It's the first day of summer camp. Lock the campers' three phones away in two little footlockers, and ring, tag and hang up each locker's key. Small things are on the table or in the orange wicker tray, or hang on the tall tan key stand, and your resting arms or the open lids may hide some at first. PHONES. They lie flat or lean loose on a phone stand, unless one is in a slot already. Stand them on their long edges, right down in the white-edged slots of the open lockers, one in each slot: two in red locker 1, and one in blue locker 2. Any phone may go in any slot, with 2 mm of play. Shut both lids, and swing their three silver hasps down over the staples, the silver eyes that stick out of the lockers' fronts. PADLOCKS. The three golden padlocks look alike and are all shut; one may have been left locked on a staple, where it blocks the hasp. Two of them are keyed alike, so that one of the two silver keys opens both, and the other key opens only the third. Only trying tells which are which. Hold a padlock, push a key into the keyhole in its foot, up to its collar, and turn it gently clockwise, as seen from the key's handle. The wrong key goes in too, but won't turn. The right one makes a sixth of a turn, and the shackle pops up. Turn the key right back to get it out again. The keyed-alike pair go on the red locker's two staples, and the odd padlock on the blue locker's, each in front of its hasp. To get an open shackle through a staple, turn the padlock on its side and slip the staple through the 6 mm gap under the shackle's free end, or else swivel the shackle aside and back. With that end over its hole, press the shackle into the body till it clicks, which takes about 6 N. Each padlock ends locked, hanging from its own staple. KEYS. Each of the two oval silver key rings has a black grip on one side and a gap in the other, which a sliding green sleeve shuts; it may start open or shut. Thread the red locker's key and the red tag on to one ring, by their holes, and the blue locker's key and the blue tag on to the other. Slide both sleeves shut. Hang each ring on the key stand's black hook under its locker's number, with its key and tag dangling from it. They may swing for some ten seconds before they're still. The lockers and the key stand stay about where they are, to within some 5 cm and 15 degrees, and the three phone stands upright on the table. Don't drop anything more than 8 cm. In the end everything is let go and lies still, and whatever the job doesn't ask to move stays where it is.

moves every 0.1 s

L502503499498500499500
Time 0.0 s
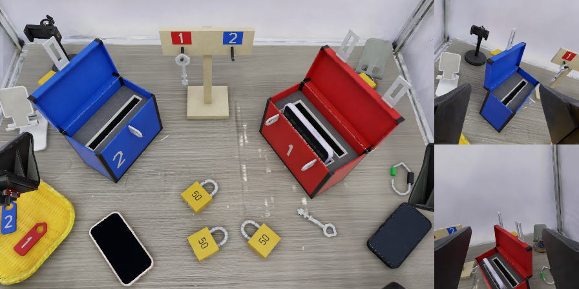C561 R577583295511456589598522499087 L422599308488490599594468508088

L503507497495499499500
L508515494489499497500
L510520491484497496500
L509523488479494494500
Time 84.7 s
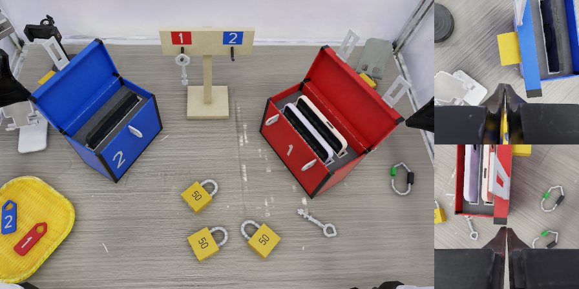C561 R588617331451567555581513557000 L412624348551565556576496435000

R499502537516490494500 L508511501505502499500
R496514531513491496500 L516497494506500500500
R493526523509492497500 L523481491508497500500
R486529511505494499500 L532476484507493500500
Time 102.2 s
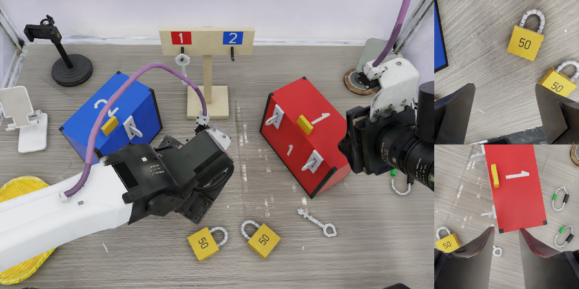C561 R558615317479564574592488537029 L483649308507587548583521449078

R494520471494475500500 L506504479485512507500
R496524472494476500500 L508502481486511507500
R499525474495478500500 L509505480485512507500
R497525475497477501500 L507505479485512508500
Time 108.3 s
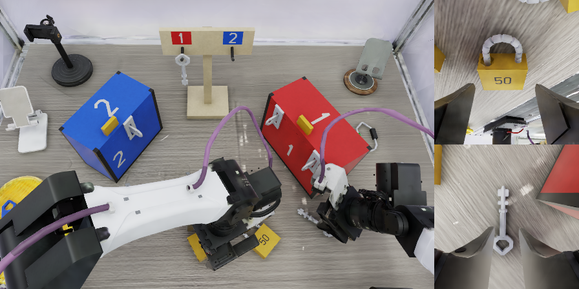C561 R559671300449578536556498583029 L495672287494600496549499413078

R498519495496502498500 L497518500
R498518495496502498500 L496518499
R499517494496502498500 L496515500
R501514493497502499500 L497512500
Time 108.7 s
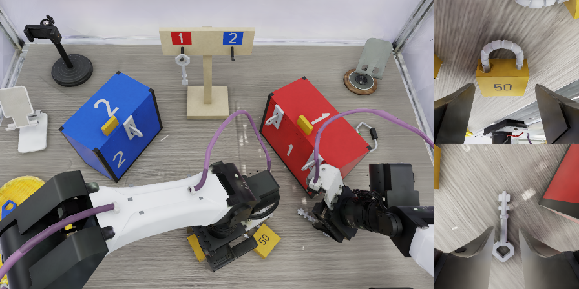C561 R558673301449579535555498583029 L494674287494600496549499413078

R502513493497502499500 L498510500
R503512492496502499500 L498509500
R502512492496502499500 L497509500
R502511493496502499500 L496508500
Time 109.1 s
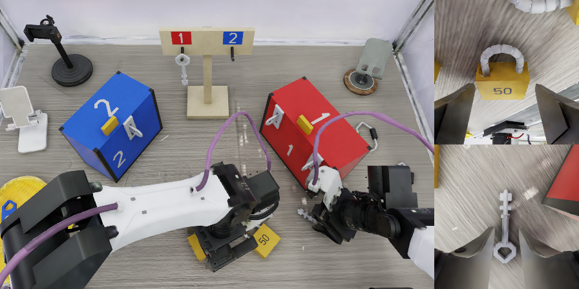C561 R558675300450579535556499583029 L494676287494600495549499413078

R502507495497502499500 L497505500
R502503498 L499502500
hold
hold
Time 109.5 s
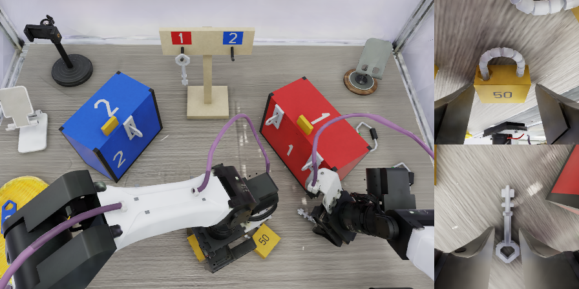C561 R559676299451580534557500582029 L494677287493600495549499413078

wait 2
R500501500
R500503500 L500501500
R500503500
R500503499
R500503498
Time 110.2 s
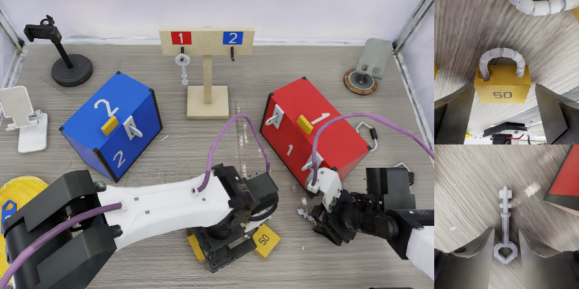C561 R559676299451580535557499582029 L494677287493600495549499413078

R500503497
R500503497
R500503497499500500494 L500500500500499501494
R499503497499500500494 L500500500500499501494
R499502497499500500495
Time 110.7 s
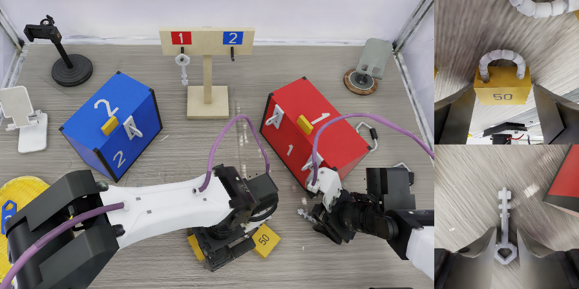C561 R559676300451580535557499582024 L494677287493600495549499413072

R500503496
R500502496 L501498500
R500502496 L501498501
R500503496498499499476 L501498501500500499460
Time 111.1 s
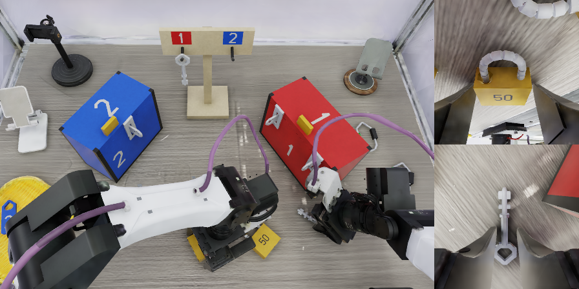C561 R559676300451580535557499582024 L494678287492600495550499413072

R500502496498499499476 L502498501500500499460
R500502496498499500485 L502498501500500499460
R500503495498499500494 L502498500500501499460
R500503495498499500493 L502498501500500499460
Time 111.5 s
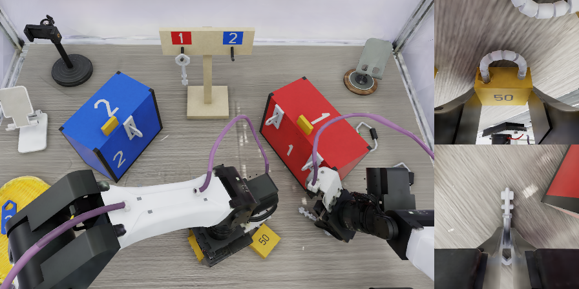C561 R559676300451579536557499582007 L494678287492600495550500413054

R500502495498500500493 L502498501500500499460
R500502495 L502498501
R500502495 L502498500
R500502496 L501499500
R500502497
R500502497
R500502497
R500502497
R500502497
R501497496 L500494500
R503492495 L500488500
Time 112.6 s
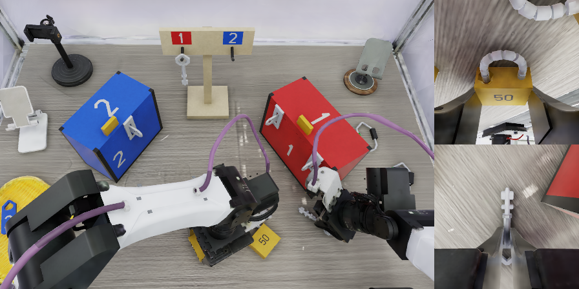C561 R559676300451580535557499582007 L494677287493600495550499413054

R504478492498500501493 L500477501500500499490
R504464490497500502493 L499467500499499498490
R498451493497501505493 L497464500498496495490
R491441500499502509493 L497463499497494491490
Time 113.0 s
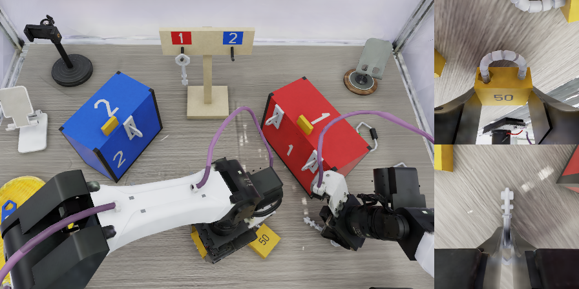C561 R560670294451583529558506581007 L495671288495600496550499413054

R487444501499502511493 L496468499496493490490
R481446496496503515493 L496473500495490487490
R477446494493505517493 L496479499494489487490
R474445496494506518493 L496482497493489486490
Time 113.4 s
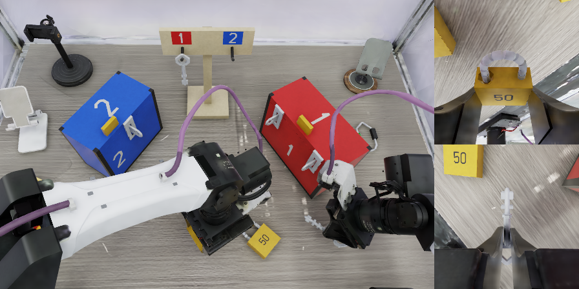C561 R557659290445580523559518578007 L494664289506600493557491418054

R471443496494507519493 L498481498493488484490
R469443495493507520493 L502479500493488481490
R469447495494506519493 L504480500494489482490
R465443494492506522493 L505476502494487479490
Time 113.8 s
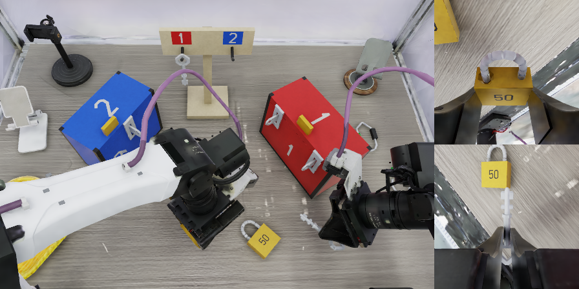C561 R551649288438576519561533572007 L493659290518598491563481425054

R462440493490507524493 L506473503493486477490
R458435492489508526493 L505468504492485474490
R456433492488509527493 L507463507492484473490
R455435491488509527493 L509461507493485472490
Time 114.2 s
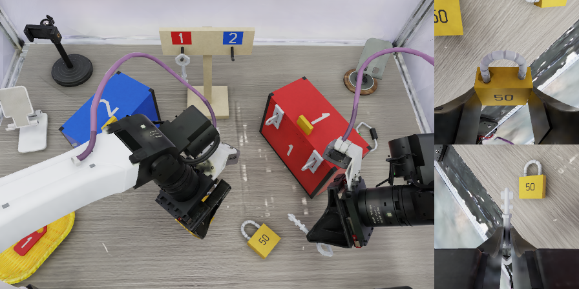C561 R541636283425565512559556559007 L491650293539592491570464438054

R456435492488509528493 L510460506492485471490
R457436495490509527493 L509458505492486471490
R459435499491509527493 L509456506492485471490
R460436502493508526493 L510453507493486470490
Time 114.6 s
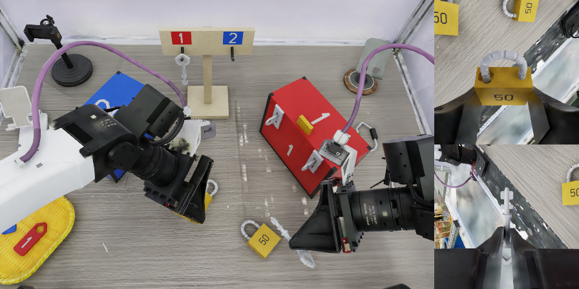C561 R530626278416553509552574542007 L491640296559581495570446453054

R462437502493508526493 L510451507493486470490
R463439502493508526493 L509450507493487469490
R464441501493507526493 L509448507494487469490
R464439502492507526493 L508447507494487469490
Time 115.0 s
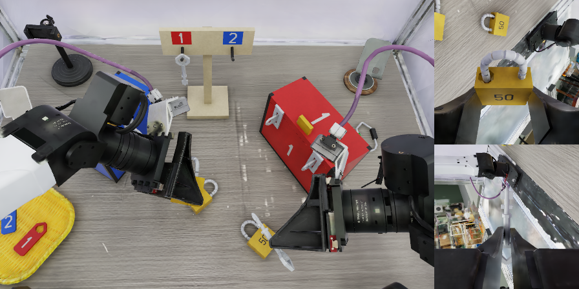C561 R521616276409540509541587527007 L490629299575566503563429468054

R464436503492508526493 L508445507495487469490
R463431506492510527493 L507443508495487468490
R463427506492511528493 L506442508496487468490
R464423508492512529493 L505441507496488469490
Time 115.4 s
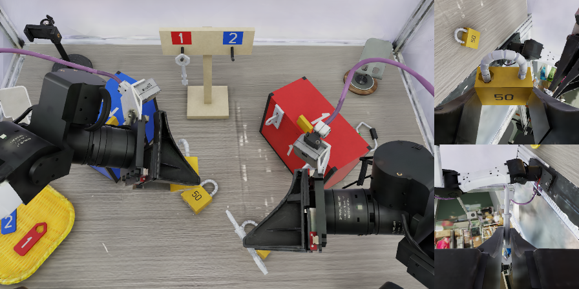C561 R510606274404527509527596510007 L490617301587548515550415484054

R466419509492513530493 L504439507497488469490
R477432510496511525493 L505452505499493476490
R484440511498511522493 L503452504500492476490
R489444511501510520493 L501451504500491475490
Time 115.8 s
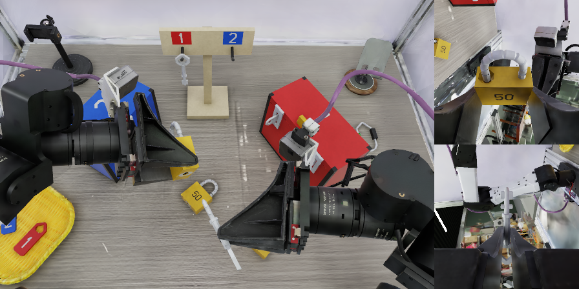C561 R502597275402516515515599496007 L491606303592531524534406494054

R493449508504507517493 L498448503499488473490
R496455505506504515494 L496442503500487472490
R500458505507504513494 L497451505503489478490
R501459503509503513494 L499456502503490480490
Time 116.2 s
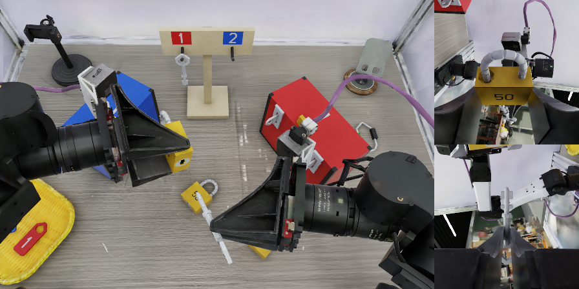C561 R500595276402513517512599492007 L490596302593516533516401502054

R502460502509503512494 L501463499502490482490
R502460501510502512494 L501471497503492485490
R502462500509501511494 L503474492504495488490
R502466498509501510494 L503478492506496490490
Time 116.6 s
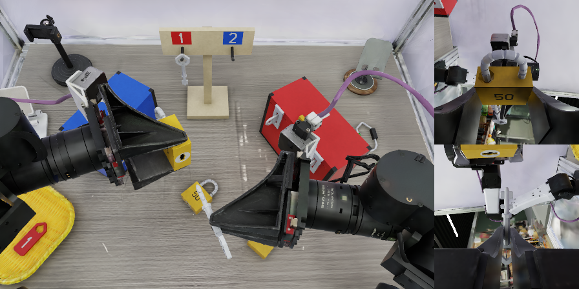C561 R500590277402508520507600495007 L491590301591508541506400506054

R502474498507500508494 L504482491506497492490
R502485498504500505494 L504485491506498493490
R501494499 L502485493506498494490
L502487494506498494490
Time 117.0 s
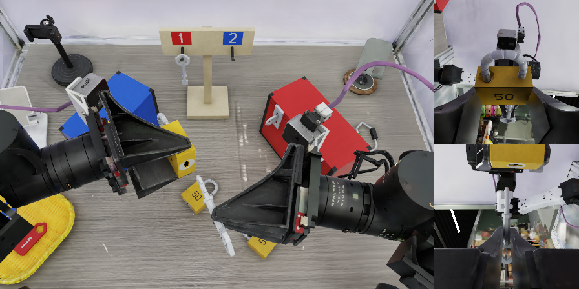C561 R501585277402501520501600500007 L492588298591505541503400506054

L502489494506498495490
R500502500 L503491493506499495490
R500502500 L502490495506499496490
R500503500 L501490498505499496490
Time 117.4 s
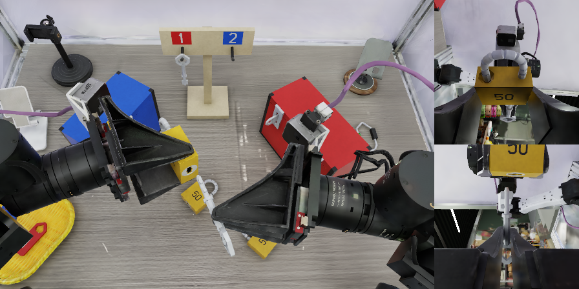C561 R501584277402501520501600500007 L493588296591505542503400505054

R500502500 L500491500505499496490
R500502500 L500491500505499496490
R500502500 L500491499505499496490
R499502499 L500491499505500496490
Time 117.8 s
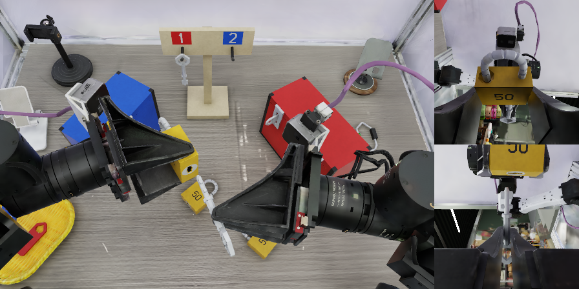C561 R501584277402501520501600500007 L493588296590505543503400505054

R499502499 L500491499505500496490
R499502499 L500490500505500496490
R500502500 L500490500505500496490
R500502500 L500491499504500497490
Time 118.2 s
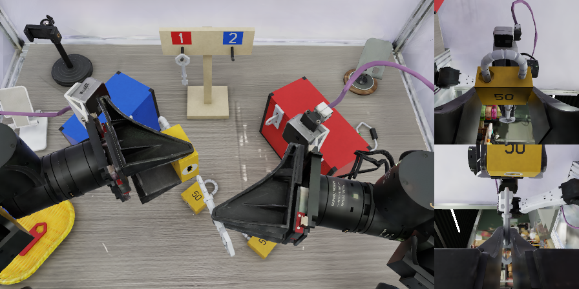C561 R501584277402501520501600500007 L493587296590501543500400502054

R500502500 L500494499502500498490
R500502500 L500497500
hold
hold
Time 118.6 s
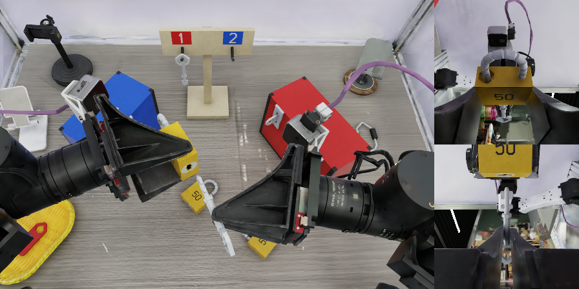C561 R501585277402501520501600500007 L493585296590499543499400500054

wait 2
R498500502
R496499503
R494498505
R493497505
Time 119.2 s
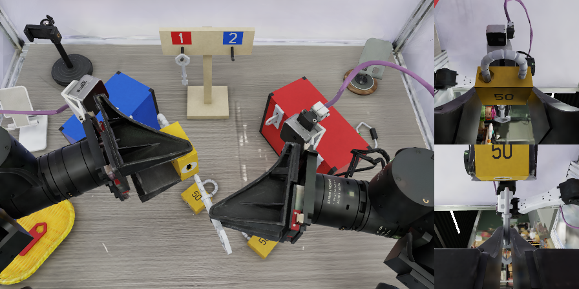C561 R500585278402503520502600499007 L493585296590499543499400501054

R495496503
R497496501
R498495499
R499495499
R499495499
R499495499
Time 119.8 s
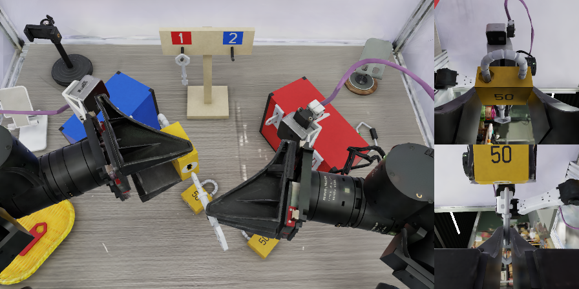C561 R499586279402503520503600498007 L493585296590499543499400501054

R499495499
R499495500
R499496500
R499498501
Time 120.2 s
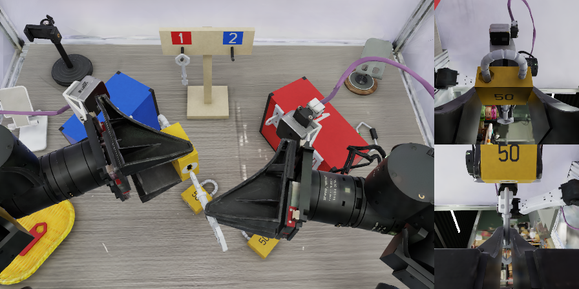C561 R499584278402502520502600499007 L493586296590500543499400502054

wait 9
R501502501
R502504501
R502504501
R502504501
R502504500
R501504500
R501504499
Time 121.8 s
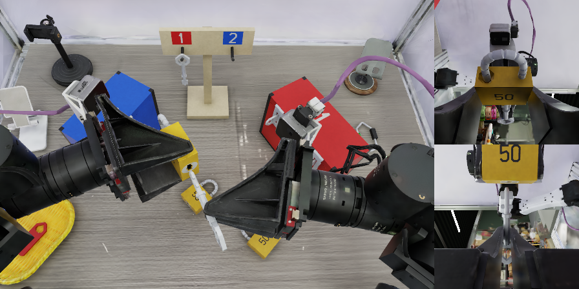C561 R499584278402501520501600500007 L493586296590500543499400501054

R501505499
R501505499
R501504499
R501503499
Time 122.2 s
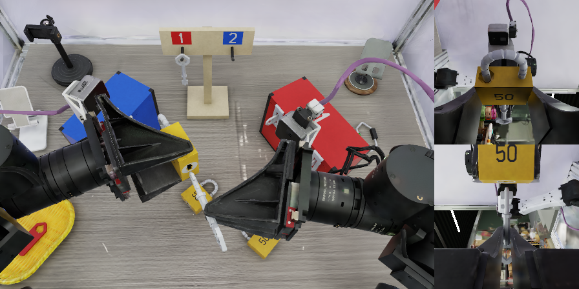C561 R499585278402501520501600500007 L493586296590500543499400501054

hold
hold
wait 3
R500500501
R501499501
